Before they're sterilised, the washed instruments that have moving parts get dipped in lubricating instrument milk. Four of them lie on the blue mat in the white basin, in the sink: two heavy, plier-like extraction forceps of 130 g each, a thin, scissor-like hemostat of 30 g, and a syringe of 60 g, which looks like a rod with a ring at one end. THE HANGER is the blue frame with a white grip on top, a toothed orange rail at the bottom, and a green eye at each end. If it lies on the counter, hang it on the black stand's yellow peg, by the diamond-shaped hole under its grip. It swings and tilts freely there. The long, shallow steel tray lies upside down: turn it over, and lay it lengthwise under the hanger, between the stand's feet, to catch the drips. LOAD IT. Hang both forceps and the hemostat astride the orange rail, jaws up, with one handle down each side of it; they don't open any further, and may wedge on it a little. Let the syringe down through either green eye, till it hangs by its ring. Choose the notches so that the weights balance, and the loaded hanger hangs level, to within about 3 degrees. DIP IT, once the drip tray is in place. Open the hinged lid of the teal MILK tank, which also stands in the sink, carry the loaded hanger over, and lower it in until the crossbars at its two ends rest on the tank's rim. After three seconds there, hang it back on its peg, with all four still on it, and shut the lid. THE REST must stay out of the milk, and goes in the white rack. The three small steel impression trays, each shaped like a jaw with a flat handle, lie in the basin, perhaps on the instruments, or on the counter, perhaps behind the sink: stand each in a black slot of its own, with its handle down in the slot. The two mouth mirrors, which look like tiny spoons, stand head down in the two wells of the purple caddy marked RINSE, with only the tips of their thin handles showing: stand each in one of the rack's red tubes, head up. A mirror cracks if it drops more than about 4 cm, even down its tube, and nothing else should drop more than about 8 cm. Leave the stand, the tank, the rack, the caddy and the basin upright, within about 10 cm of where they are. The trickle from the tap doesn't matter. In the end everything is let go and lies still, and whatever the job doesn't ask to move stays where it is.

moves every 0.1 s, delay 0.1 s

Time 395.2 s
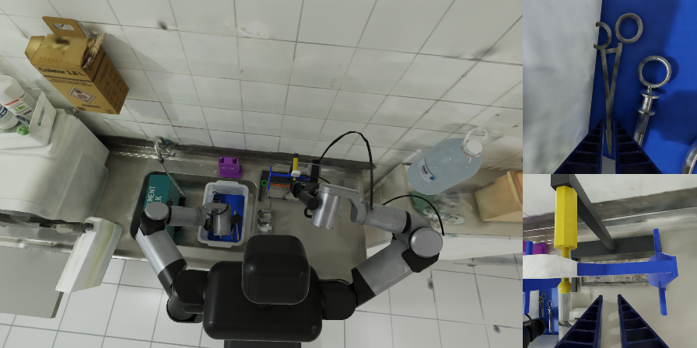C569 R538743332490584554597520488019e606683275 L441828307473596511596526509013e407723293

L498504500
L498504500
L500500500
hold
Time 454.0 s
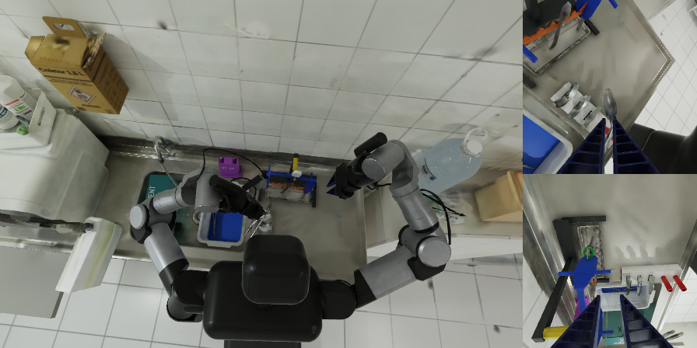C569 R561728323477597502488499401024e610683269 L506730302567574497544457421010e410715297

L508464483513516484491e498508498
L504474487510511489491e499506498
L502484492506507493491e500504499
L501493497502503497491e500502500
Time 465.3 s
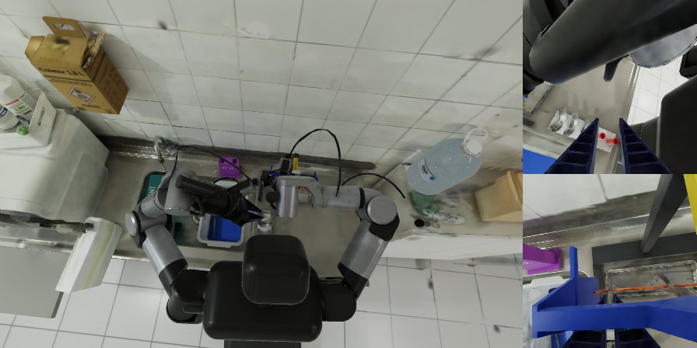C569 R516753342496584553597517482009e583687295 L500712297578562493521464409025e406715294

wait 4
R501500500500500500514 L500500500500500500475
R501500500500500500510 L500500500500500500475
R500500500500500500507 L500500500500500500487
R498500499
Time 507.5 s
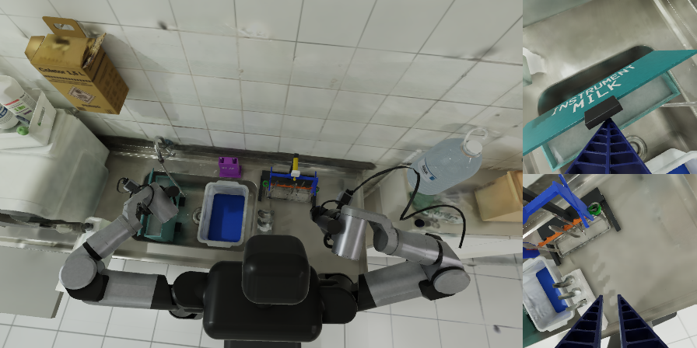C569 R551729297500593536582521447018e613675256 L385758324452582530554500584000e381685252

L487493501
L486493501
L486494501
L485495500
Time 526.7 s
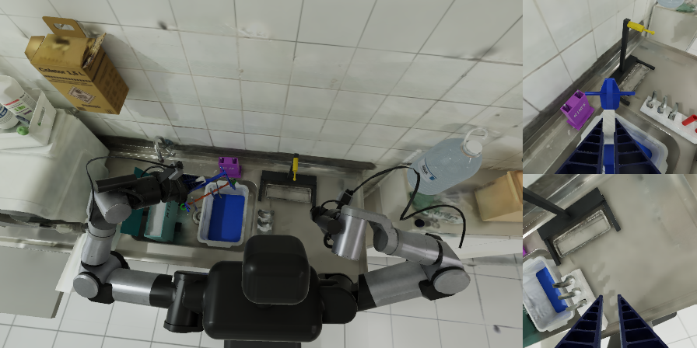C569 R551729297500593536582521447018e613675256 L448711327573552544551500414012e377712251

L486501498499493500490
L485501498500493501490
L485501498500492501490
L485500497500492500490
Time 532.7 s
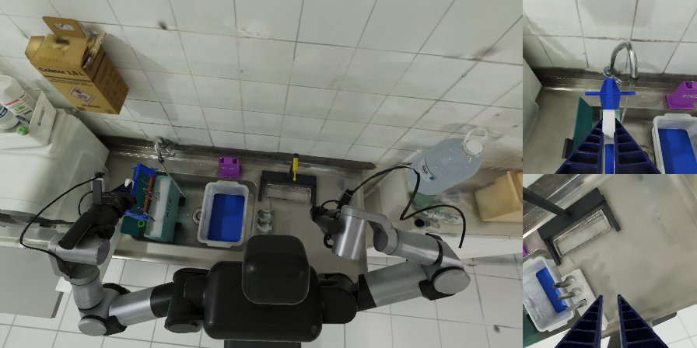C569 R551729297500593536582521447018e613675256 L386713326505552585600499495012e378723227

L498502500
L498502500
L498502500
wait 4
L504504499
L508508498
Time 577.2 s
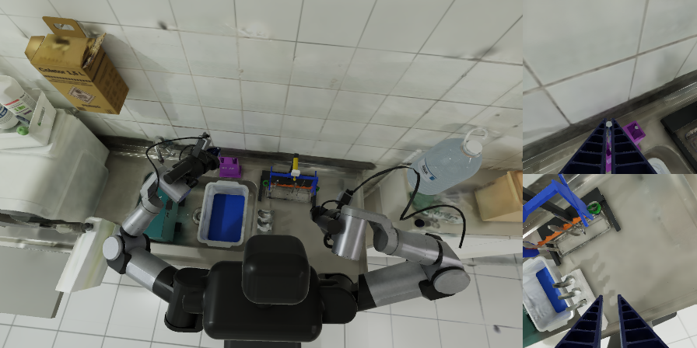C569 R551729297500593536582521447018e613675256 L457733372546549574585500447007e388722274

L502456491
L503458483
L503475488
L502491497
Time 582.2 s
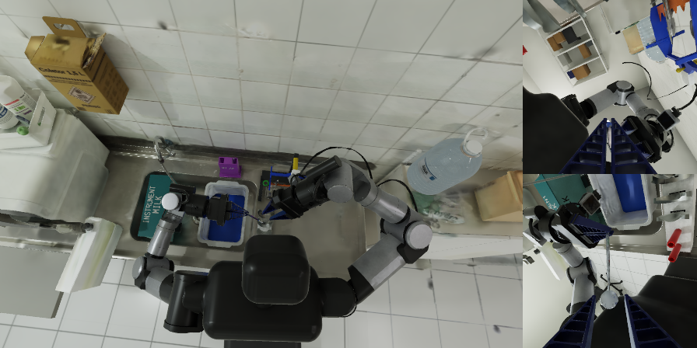C569 R503718297433573487572559463034e604690281 L488745305599501485514460591007e400757256

hold
hold
R492507499
R486514497
R487517495
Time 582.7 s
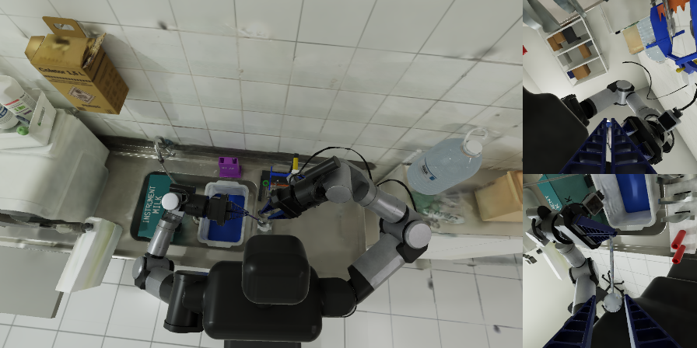C569 R500720297432572488571560463034e603691282 L488745305599501485514460591007e400757256

R493510497
R495508498
R493509498
R493510497499499500500
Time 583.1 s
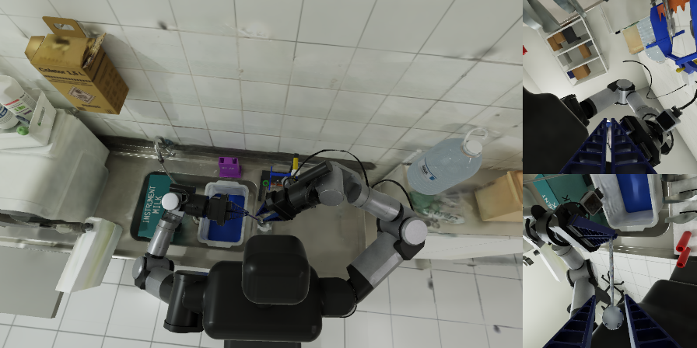C569 R497724297432573488571560463034e602692284 L488745305599501485514460591007e400757256

R495508497
R496506498
R496505498
R496506499
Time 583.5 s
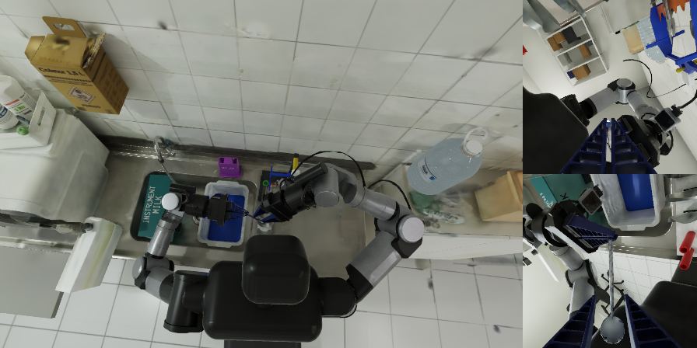C569 R495726296432572487571560463034e601693285 L488745305599501485514460591007e400757256

R497506499
R497505498
R498503498500500500466
R500502499500500500466
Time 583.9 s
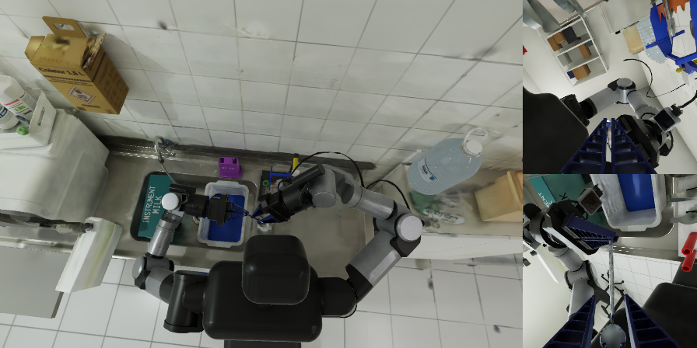C569 R493727296432572487571560463020e600694285 L488745305599501485514460591007e400757256

R501502499500500500481
R500501500500500500495
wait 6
L500500499500500500524
L500500499500500500524
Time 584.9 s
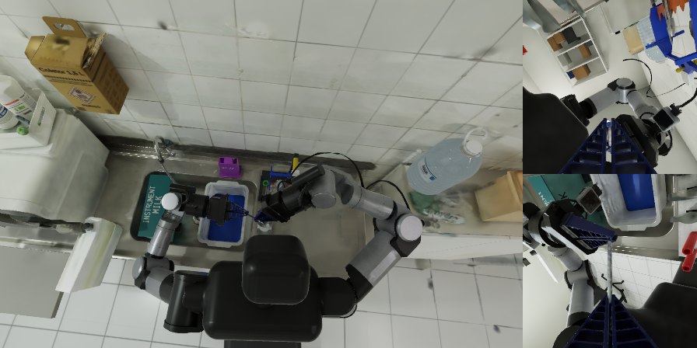C569 R494728296432572487571560463006e600694285 L488745305599501485514460591012e400757256

L500500500500500500517
hold
hold
hold
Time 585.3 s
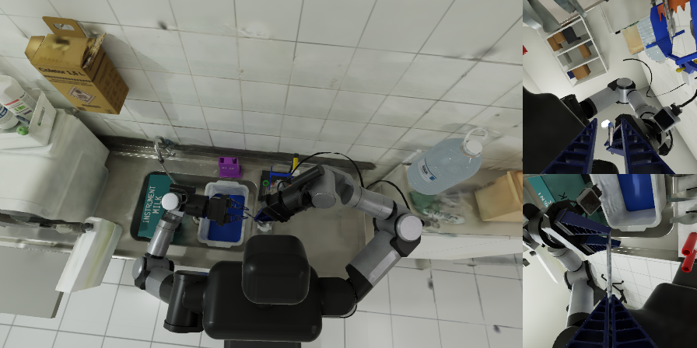C569 R494728296432572487571560463006e600694285 L488745305599501485514460591029e399756256

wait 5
L490501502e496497500
L471502505e490490499
L466502507e488488499
L481501505e494494499
L495501501
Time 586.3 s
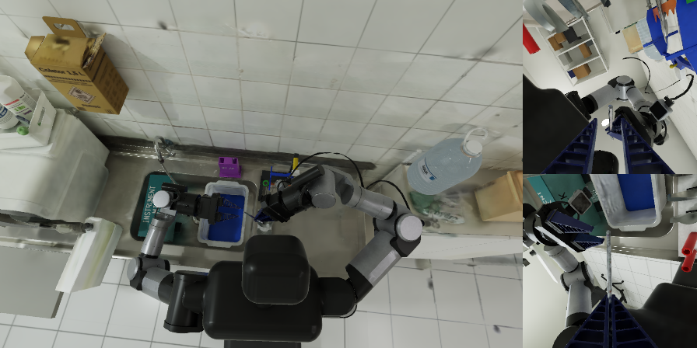C569 R494728296432572487571560463006e600694285 L479745306599501485514460590029e396754256

hold
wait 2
R500504493496500498496e498498501
R499515475488502492496e494491503
R502528456478506483496e489483504
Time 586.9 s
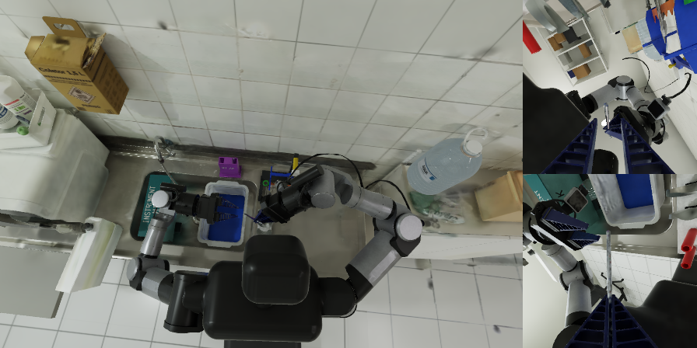C569 R493730292435574482573553457006e599692286 L478745306599501485514460590029e396754256

R508536444473509477496e486477504
R515535445474511475496e486476502
R518529454479511477496e488479500
R514518472487507484496e492486500
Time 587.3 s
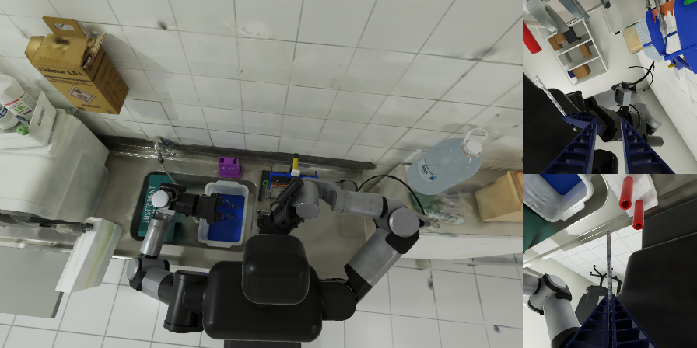C569 R498743270456581461574508433006e595685287 L478745306599501485514460590029e396754256

R506508488495503493496e496494500
R502503497
hold
hold
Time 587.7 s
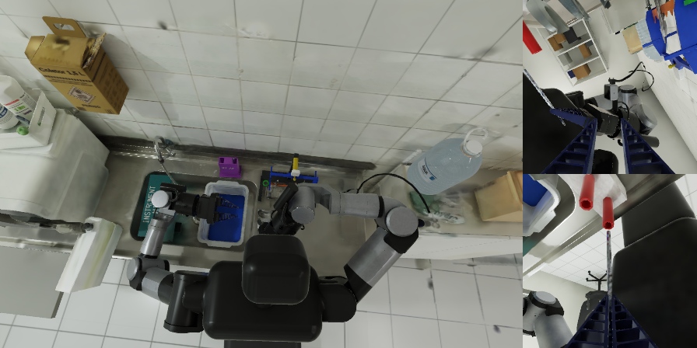C569 R500745267460582459573500431006e593682287 L478745306599501485514460590029e396754256

hold
R500503500
R499505500
R499506500
R500505499
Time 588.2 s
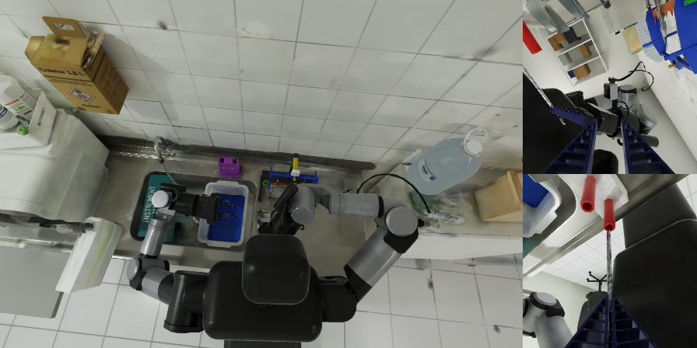C569 R499746267460582459572501431006e593683287 L478745306599501485514460590029e396754256

R500505499
R500506499
R500507499
R501505499
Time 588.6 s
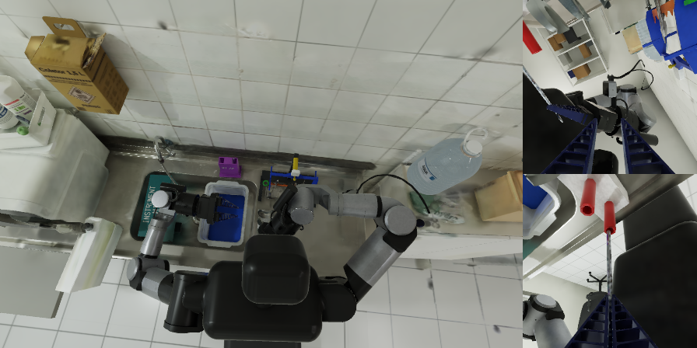C569 R499748267460582459572501431006e593683288 L478745306599501485514460590029e396754256

R501505499
R500506499
R500507499
R500505499
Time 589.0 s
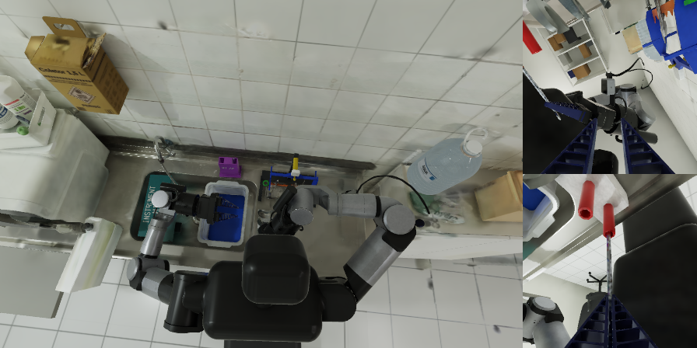C569 R499750267460582459572500431006e593684288 L478745306599501485514460590029e396754256

R500505500
R500506500
R500506499
R501505499
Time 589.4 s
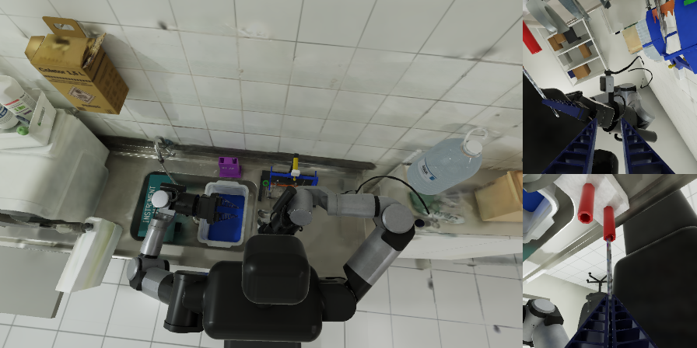C569 R499752267460582459572500431006e593685288 L478745306599501485514460590029e396754256

R501505499
R500506500
R500507500
R500505500
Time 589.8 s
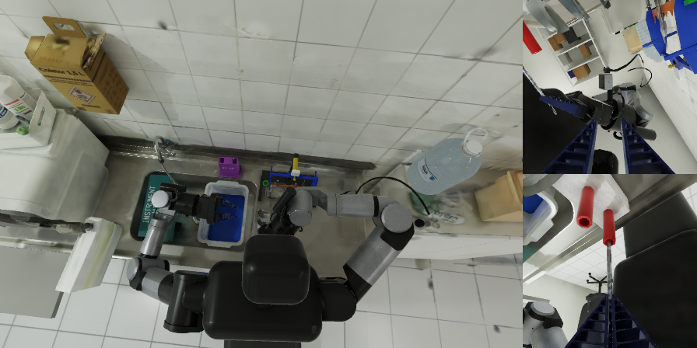C569 R499754267460582459572500431006e593686289 L478745306599501485514460590029e396754256

R500505499
R500506499
R500507499
R500505500
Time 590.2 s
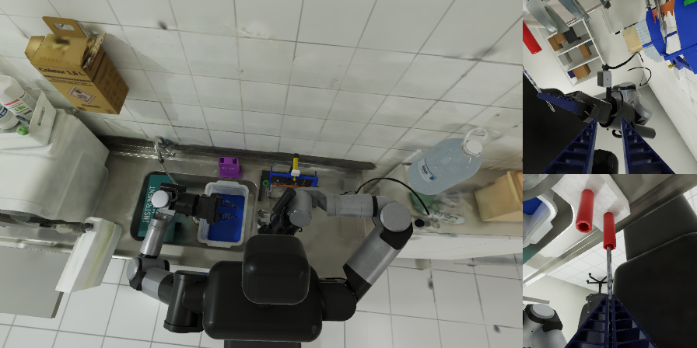C569 R499756267460582459572500431006e593687289 L478745306599501485514460590029e396754256

R501505499
R500506499
R500506500
R500505500
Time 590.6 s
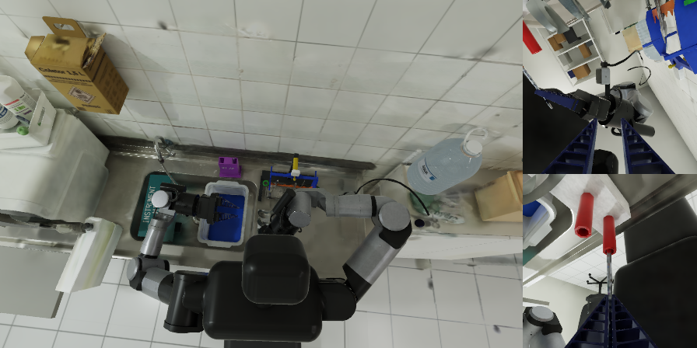C569 R499758267460582459572500431006e593688290 L478745306599501485514460590029e396754256

R500505499
R500506499
R500506499
R500505499
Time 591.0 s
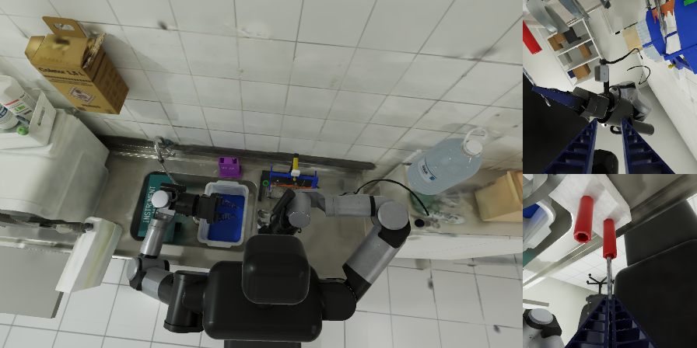C569 R499760267460582459572500431006e592689290 L478745306599501485514460590029e396754256

R501505499
R501506499
R500506500
R500505500
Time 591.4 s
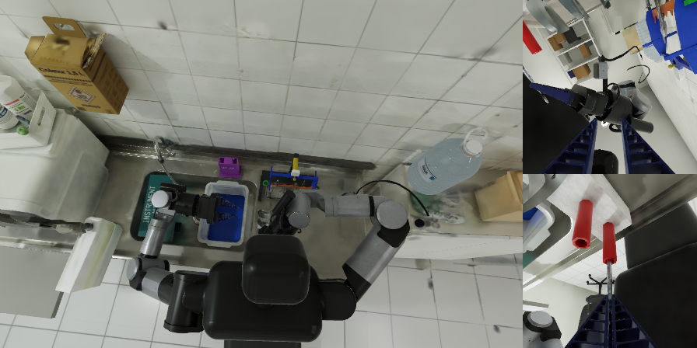C569 R499762267460582459572500431006e592689290 L478745306599501485514460590029e396754256

R500505500
R500506500
R500506500
R500505499
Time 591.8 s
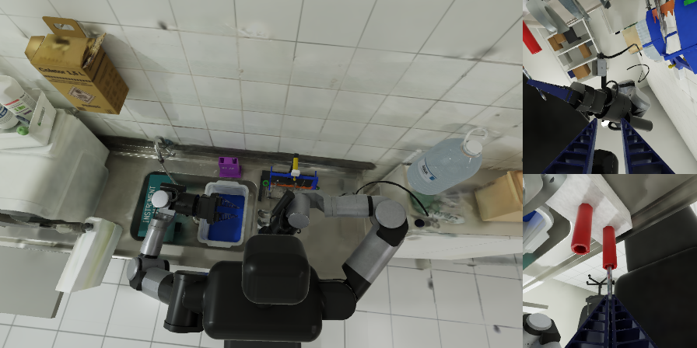C569 R499764267460582459572500431006e592690291 L478745306599501485514460590029e396754256

R500505499
R500506499
R500506499
R500505499
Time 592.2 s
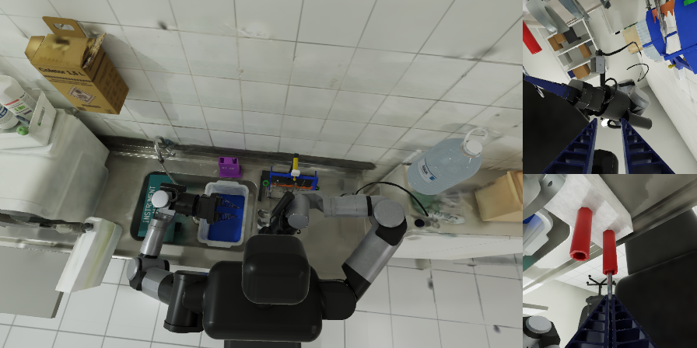C569 R499766267460582459572500431006e592691291 L478745306599501485514460591029e396754256

R500505500
R500506500
R500506500
R500505500
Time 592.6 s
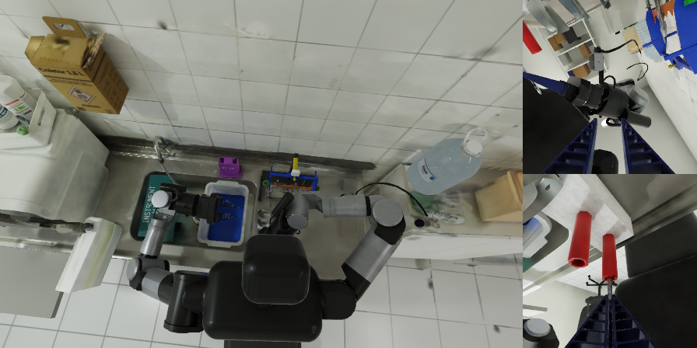C569 R499768267460582459572500431006e592692292 L478745306599501485514460591029e396754256

R500505500
R500506500
R500506500
R500505500
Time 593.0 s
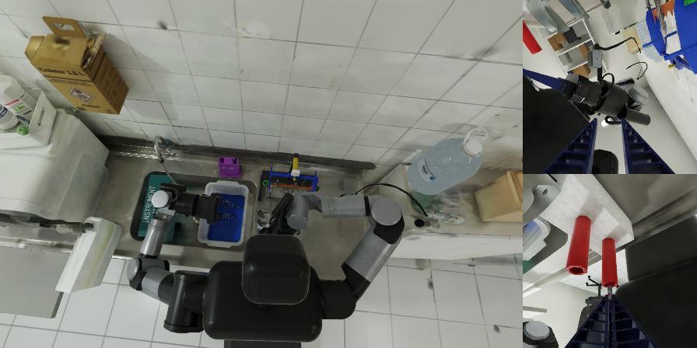C569 R499770267460582459572500431006e592693292 L478745306599501485514460591029e396754256

R500503500
hold
hold
hold
R500501500500500500534
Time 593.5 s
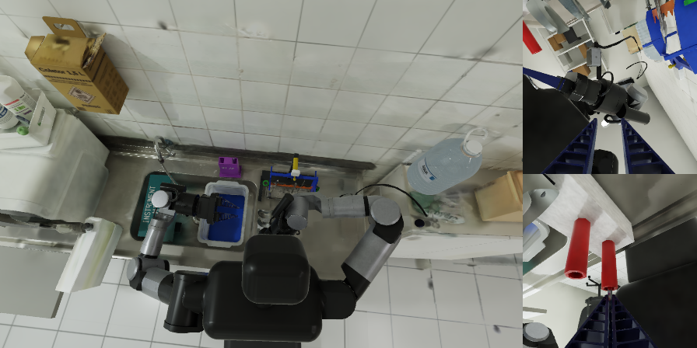C569 R499771267460582459572500431006e591694292 L478745306599501485514460591029e396754256

R500500500500500500534
R500500500500500500524
R500500500500500500505
hold
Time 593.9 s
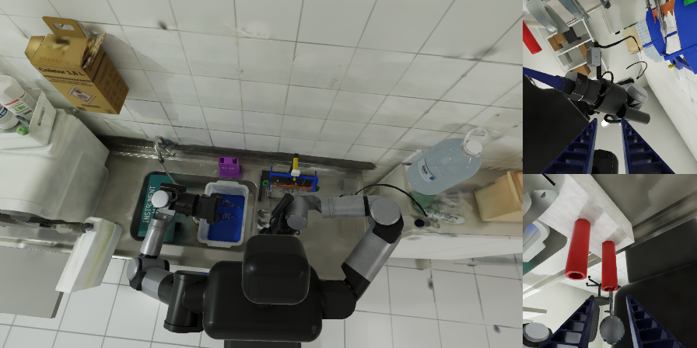C569 R499771267460582459572500431038e592693291 L478745306599501485514460591029e396754256

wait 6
R506490508e504494496
R517469520e513483487
R519462524e514480484
R509478514e507489491
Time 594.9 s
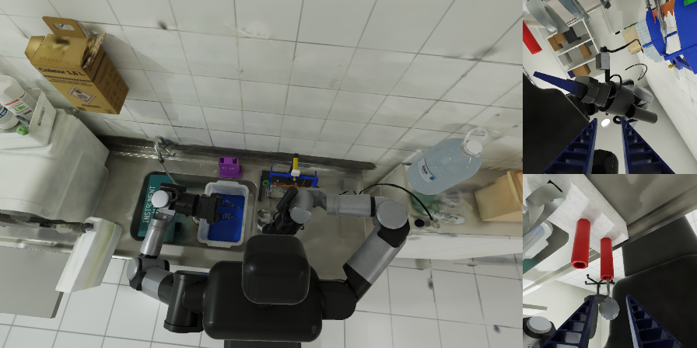C569 R505761272460582458572500431038e594690289 L478745306599501485514460591029e396754256

R502494503
hold
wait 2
L501502501502500502500e499498502
L504508503509500507500e497494505
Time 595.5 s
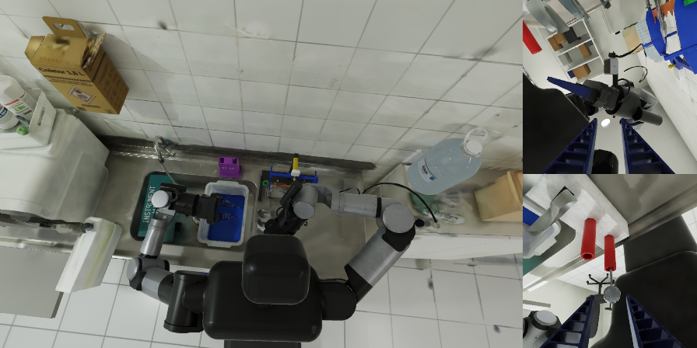C569 R505760273460582459572500431038e596688287 L478746306599502485514460590029e396753256

L508515507519500514500e494489509
L508520512528500520500e491484512
L505521518536501523500e489479514
L501518525541502525500e489476515
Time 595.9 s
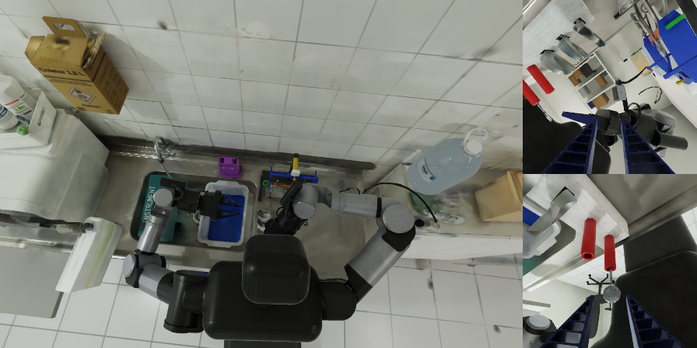C569 R505760273460582459572500431038e596688287 L480755312594534494528434570029e393747260

L496511533545503526500e489474515
L492501538547505525500e490472514
L491491539545506524500e491473512
L492483536541506521500e493475510
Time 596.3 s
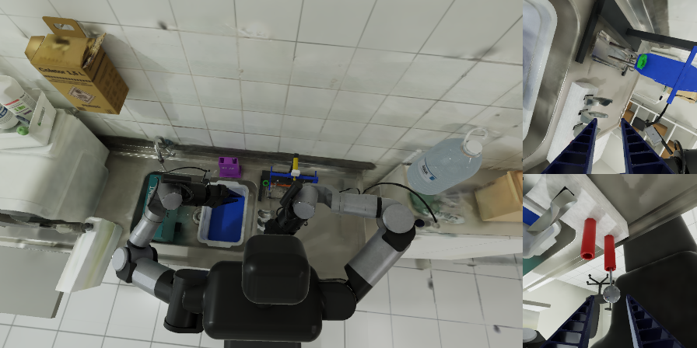C569 R505760273460582459572500431038e596688287 L476757329575562523559421518029e389737265

L494478530537507518500e494478507
L496480521528506514500e495483504
L499486511516504508500e497490503
L500494504506502503500e499496501
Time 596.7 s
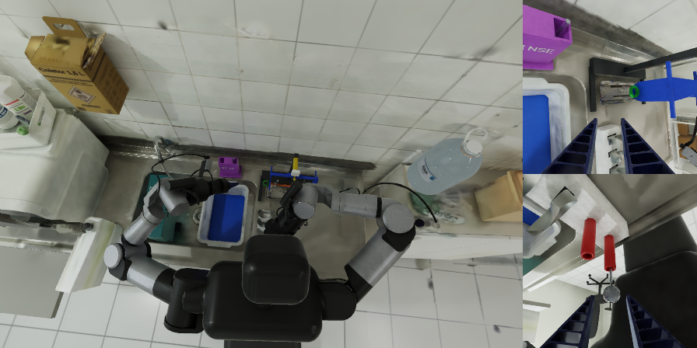C569 R505760273460582459572500431038e596688287 L474750339565563543574435483029e387730268

hold
hold
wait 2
L500501502502500501500e500499500
L498505510506500504500e500500501
